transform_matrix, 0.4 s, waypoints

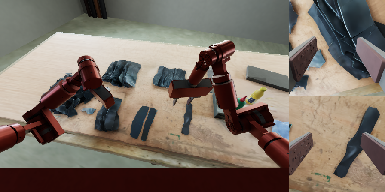R 488 -193 96, 15 0 -99, 7 -100 1, 68. L 498 211 73, 16 9 -98, -68 -71 -18, 54. Base. Head 0 52. Camera 113 -2 616, 63 0 -78, 0 -100 0
right matrix: 0.986 0.073 0.151 0.488 0.073 -0.997 0.004 -0.193 0.150 0.007 -0.989 0.096; gripper: 0.068
left matrix: 0.718 -0.676 0.164 0.498 -0.693 -0.714 0.093 0.211 0.054 -0.181 -0.982 0.073; gripper: 0.054
base: 0.000 0.000 0.000
head: 0.000 0.901

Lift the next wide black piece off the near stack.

right matrix: 0.986 0.075 0.150 0.488 0.075 -0.997 0.005 -0.193 0.150 0.006 -0.989 0.096
left matrix: 0.934 -0.323 0.154 0.497 -0.352 -0.904 0.241 0.165 0.062 -0.280 -0.958 0.066; gripper: 0.059
head: 0.000 0.899
